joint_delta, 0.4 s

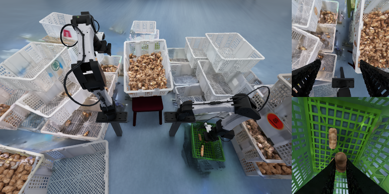R joints -105 151 52 8 -2 -107, -70 -494 65, 2 0 -100, 2 -100 0, 23. L joints 13 78 100 -85 7 10, 276 275 619, 47 -2 -88, 1 -100 2, 94. Camera -404 7 1039, 62 -1 -78, 0 -100 1

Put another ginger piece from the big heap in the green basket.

R495545529514514495495
